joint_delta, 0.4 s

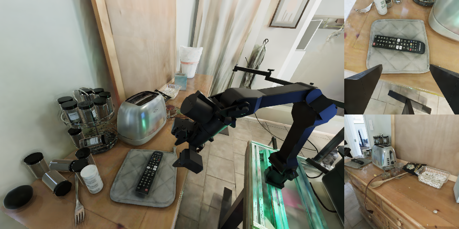R joints 35 101 92 -48 7 10, 382 242 106, 52 21 -83, 38 -92 1, 86. Camera 276 517 447, 37 -76 -54, -88 -46 5

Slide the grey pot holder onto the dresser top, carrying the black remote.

done
